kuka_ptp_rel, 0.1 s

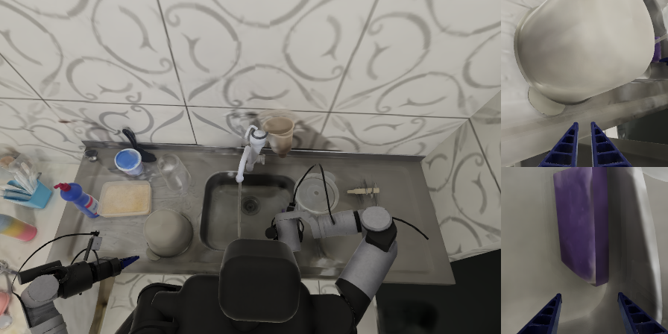R joints -88 -58 91 -130 -62 78 21, 308 -161 -8, 29 -13 -95, -21 -98 7, 53. L joints 39 42 59 -112 117 92 108, 172 390 116, 52 -60 -61, -12 -76 64, 14. Camera 0 1 1128, 48 0 -88, 4 -100 2

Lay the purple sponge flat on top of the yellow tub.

R: PTP_REL {A1 0.17, A2 0.12, A3 0.14, A4 0.38, A5 0.20, A6 -0.19, A7 -0.17}
R: GRIP(53.6)
L: GRIP(14.6)
